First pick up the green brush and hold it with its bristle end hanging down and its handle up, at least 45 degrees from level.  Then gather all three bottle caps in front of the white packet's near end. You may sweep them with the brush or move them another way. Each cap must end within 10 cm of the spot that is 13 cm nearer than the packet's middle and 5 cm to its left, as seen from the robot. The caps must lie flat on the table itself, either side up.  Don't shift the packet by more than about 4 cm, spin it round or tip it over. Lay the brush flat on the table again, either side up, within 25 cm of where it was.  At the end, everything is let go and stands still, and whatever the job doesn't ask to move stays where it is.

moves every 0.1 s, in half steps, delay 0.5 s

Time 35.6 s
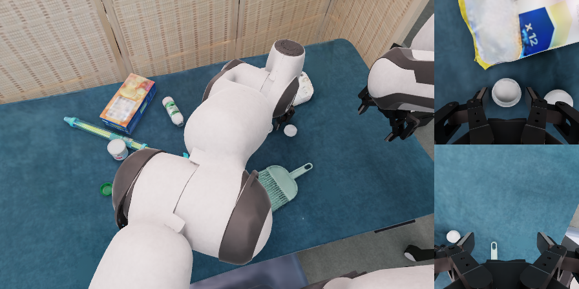C561 R597664352500600500550500413085e582544249 L538708381500600500600500510052e489600282

L448406470498500499505
L465454477
L493492490
L513518498
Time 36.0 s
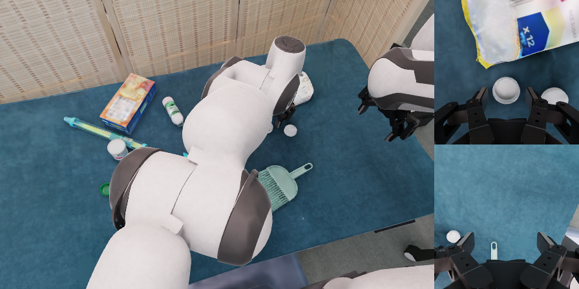C561 R597664352500600500550500413085e582544249 L537703381500600501600500510052e488596281

L508510502
L499496504
hold
L501502496
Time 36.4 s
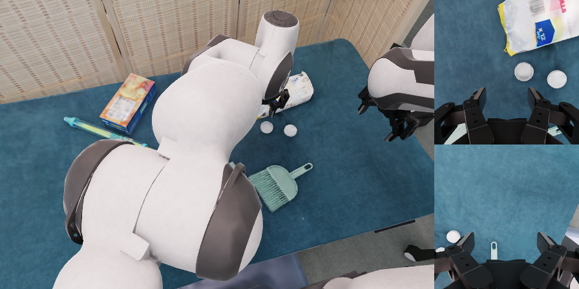C561 R597664352500600500550500413085e582544249 L529687378500600500599500510057e483582275

L502502499
hold
hold
R511500491
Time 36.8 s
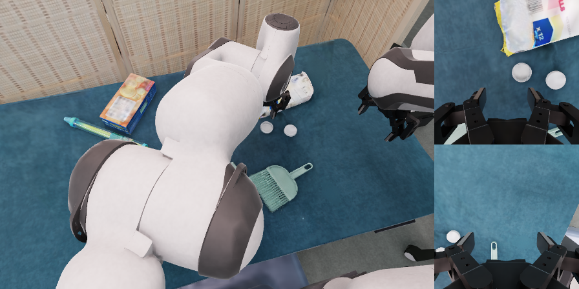C561 R597664352500600500550500413085e582544249 L530688378500600500599500510057e483583276

R522500481
R531500472
R529498471
R522498475
R518498480
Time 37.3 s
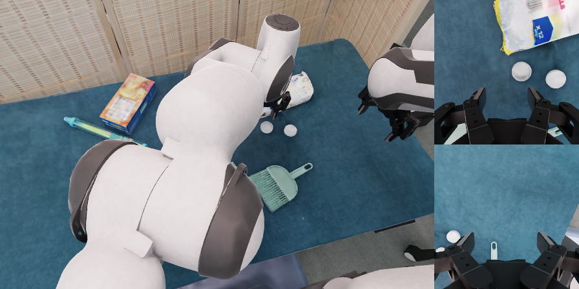C561 R597664352500600500550500413085e582544248 L530688378500600500600500510057e483583276

R515498484
R513498485
R512498487
R510498486
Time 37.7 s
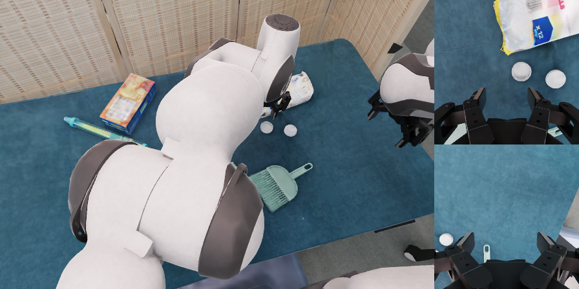C561 R603664347500600500550500413085e583544245 L530688378500600500600500510057e483583276

R512498487
R510498486
R507498492
R501498496
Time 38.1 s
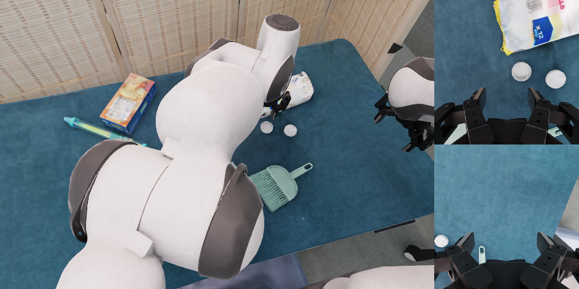C561 R606664345500600500550500413085e583544242 L530688378500600500600500510057e483583276

hold
hold
L487502500e496496499
L449502502e484486497
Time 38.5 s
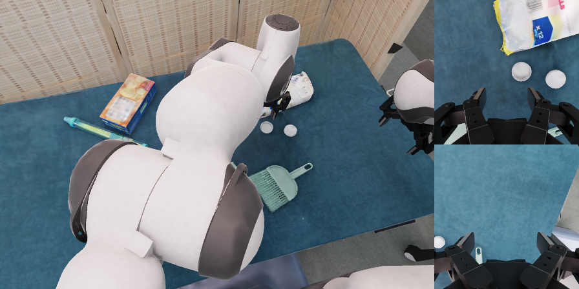C561 R608664343500600500550500413085e583544241 L530688378500600500600500510057e483583276

L395504503501502502500e465468492
L343502494501504502500e447452482
L312502479e437442473
L291504458500502500500e431438463
L279504436e430436455
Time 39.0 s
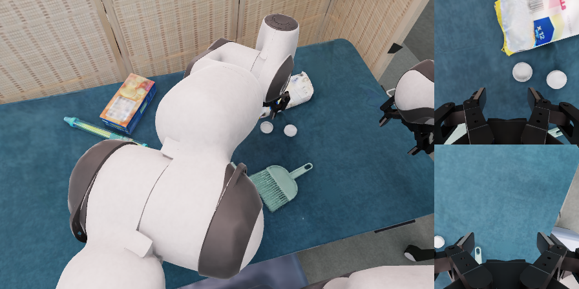C561 R608663343500600500550500414085e583544240 L528689378500600500600500510057e482582276

L278504413e431436445
L289506389e437440436
L312508373e445446432
L341508364501498498500e455452433
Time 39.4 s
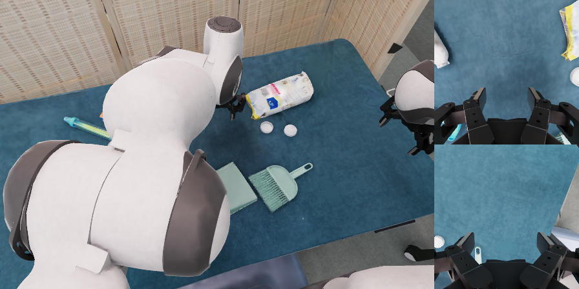C561 R608663343500600500550500413085e583544240 L494690376498600500600502508057e471573272

L375506370e465460436
L408506386501498498500e475468443
L440506412e483478458
L471504448e493488475
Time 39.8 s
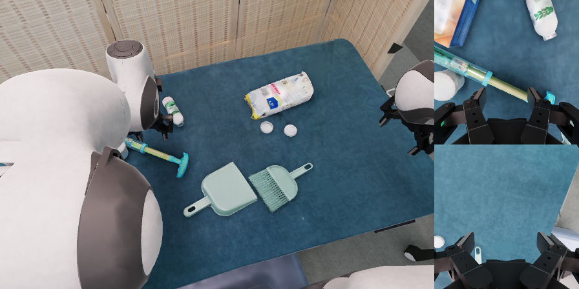C561 R608663343500600500550500413085e583544240 L446691357498600500600502508057e457561261

L494500484e499496489
L504500499
L504500501
hold
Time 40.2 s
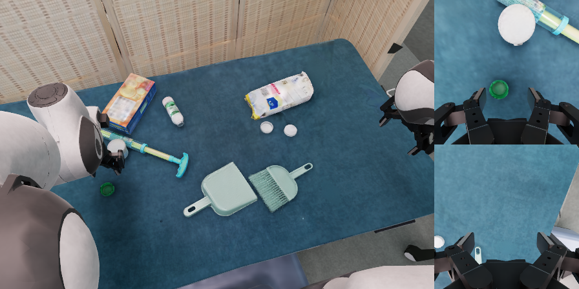C561 R608663343500600500550500413085e583544240 L420692332499600500600501510057e450554249

hold
L502528499
L502554499
L501566502
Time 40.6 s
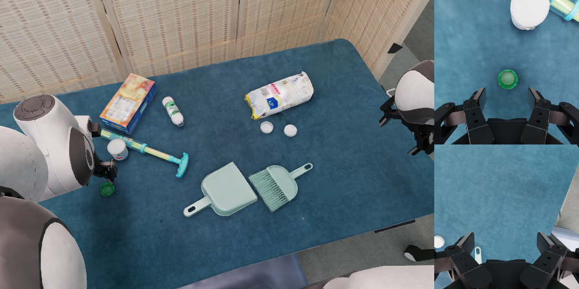C561 R608663343500600500550500413085e583544240 L418693328500600500600500510057e449553247

L501556504
L498532506
L499524502
L501516502
L502510501
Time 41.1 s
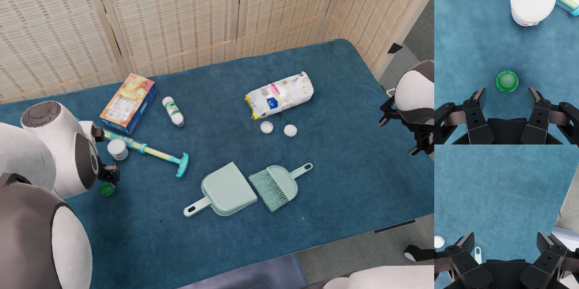C561 R608663343500600500550500413085e583544240 L418700327500600500600501510057e448555251

L501504502501500498460
L500504500501500498460
L500502500500500500460
L500502500500500500467
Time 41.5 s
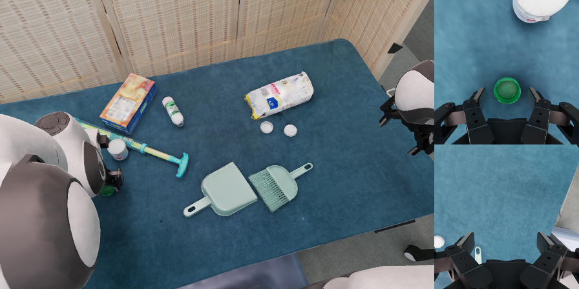C561 R608663343500600500550500413085e583544240 L418707328499600500600501510057e447559257

L499500502500500500476
L500500500500500500478
L500494500500500500478
L500488500500500500478
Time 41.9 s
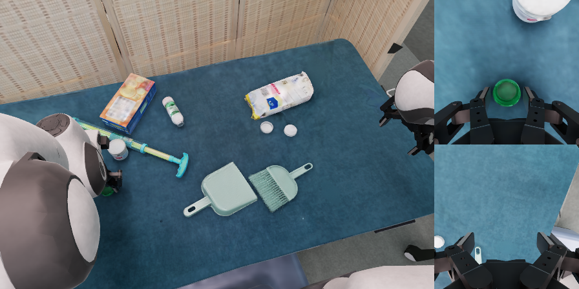C561 R608663343500600500550500413085e583544240 L418708328500600500599500510041e447560258

L508454502
L516424503
L540400507
L555402510
L538448505
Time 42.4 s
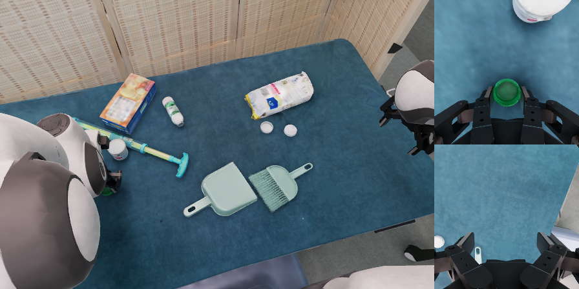C561 R608663343500600500550500413085e583544240 L418708328500600500599500510035e447559257

L509488498
L487512494
L494506498
L502496501
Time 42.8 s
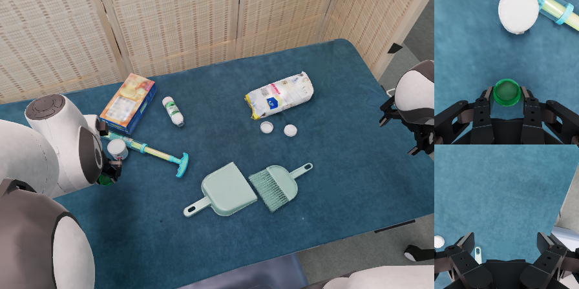C561 R608663343500600500550500413085e583544240 L423692330500600501600500510035e450553248

hold
hold
hold
hold
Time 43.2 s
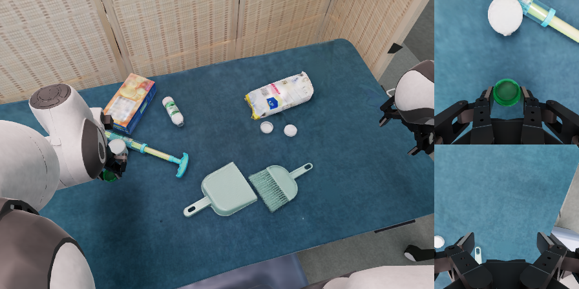C561 R608663343500600500550500413085e583544240 L426688331500600500599500510035e451551245

hold
L515500504
L533500509
L557500519500502500490
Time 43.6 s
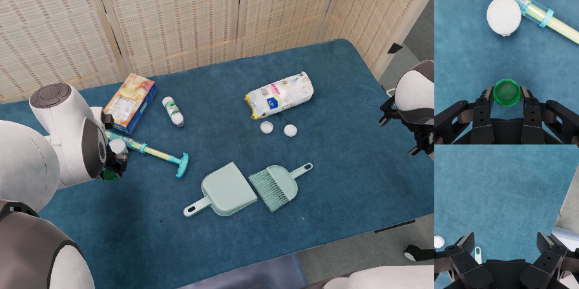C561 R608663343500600500550500413085e583544240 L426688331500600500599500510035e452551244

L567500521500504500490
L566500523
L564500523500502500490
L562500522
L565500521500502500490
L567502521
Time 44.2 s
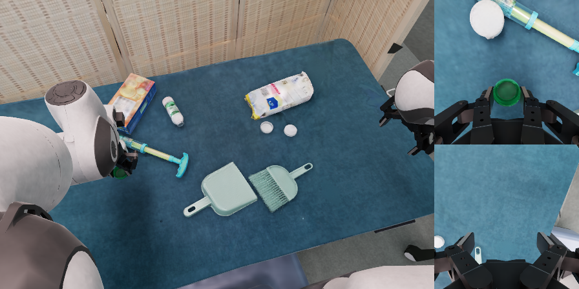C561 R608663343500600500550500413085e583544240 L435688333500600500600500509035e453551245

L566500523499502502490
L564500523499504502490
L564500523
L564502523
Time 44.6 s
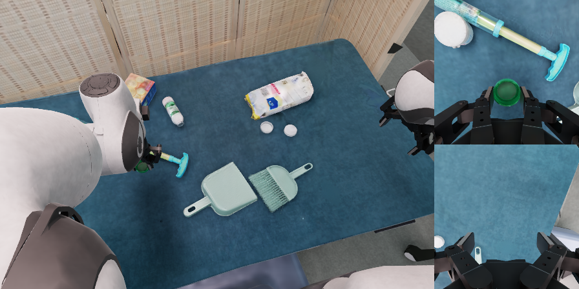C561 R608663343500600500550500413085e583544240 L449688337500600501600499507035e457552246

L566502523498502499490
L566500523
L564498523500502500490
L564500523500504500490
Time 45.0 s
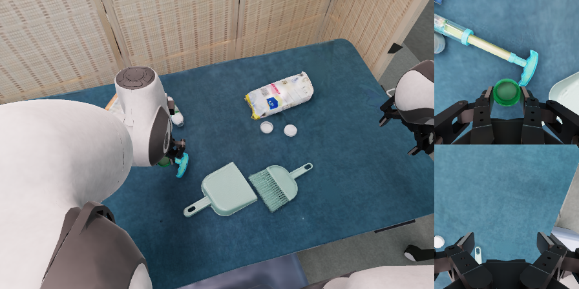C561 R608663343500600500550500413085e583544240 L463688342500600501600500505035e460553249

L567502521
L566502523
L566500523499502502490
L566500523
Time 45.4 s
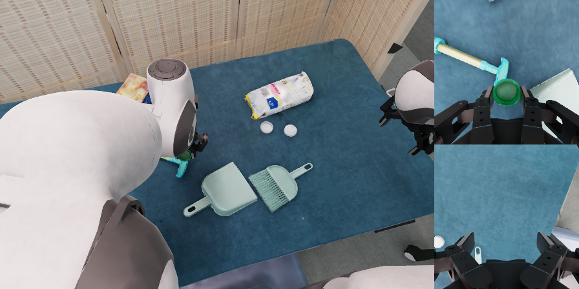C561 R608663343500600500550500413085e583544240 L477688346500600500600500503035e464555252

L566500523500502500490
L566502523498504499490
L564500523
L566500523500502500490
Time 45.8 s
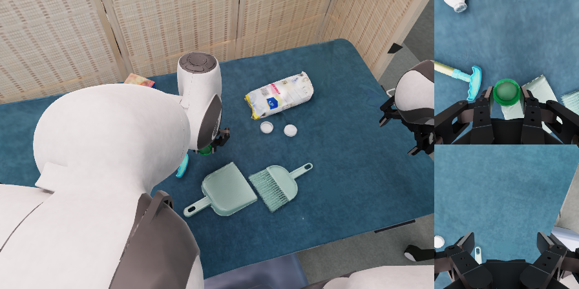C561 R608663343500600500550500413085e583544240 L491688350500600501600500501035e468558256

L569500522
L567502521499502502490
L566500523
L568500524500502500490
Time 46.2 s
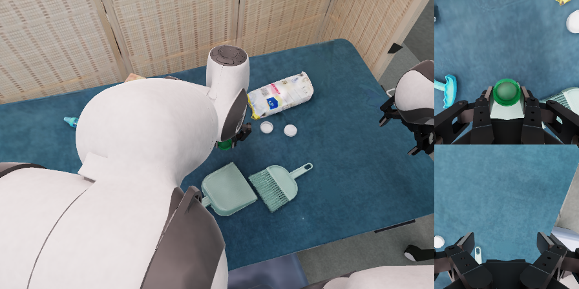C561 R608663343500600500550500413085e583544240 L505687355500600500600500499035e473561260

L566500523500504500490
L564500523
L566508523
L569514522498502499490
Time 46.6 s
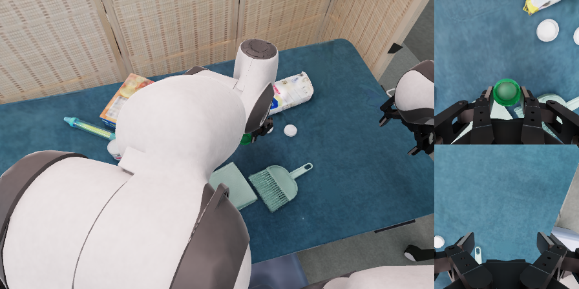C561 R608663343500600500550500413085e583544240 L519687359500600501600500497035e478566264

L565518521
L549536518500502500490
L535552514499504502490
L530564511
